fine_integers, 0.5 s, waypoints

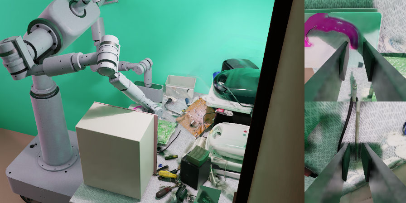R 462 -188 13, -2 -3 -100, 76 -65 0, 20. L 361 123 33, 0 1 -100, 100 1 0, 24. Camera 944 -1404 1293, -28 76 -59, 94 35 0
46182,-18779,1259,28411,13081,-519,1977,36104,12315,3266,-22044,-22302,-175,2387

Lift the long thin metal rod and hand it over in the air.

46182,-18779,1259,28411,13081,-519,0,36105,12316,3268,-22059,-22267,-194,2230
